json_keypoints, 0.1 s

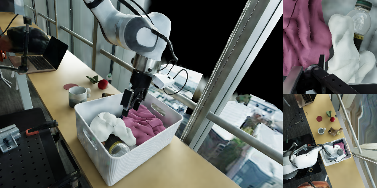R 578 -53 181, -20 -8 -98, -90 -37 21, 80. Camera 286 -382 512, 62 62 -48, 77 -60 21
{"arm": {"points": [601.5, -42.8, 298.0, 622.7, -33.9, 170.1, 532.8, -71.3, 191.4]}}

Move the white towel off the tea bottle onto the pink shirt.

{"arm": {"points": [589.8, -40.1, 259.7, 612.3, -31.1, 132.0, 522.0, -69.0, 152.6]}}
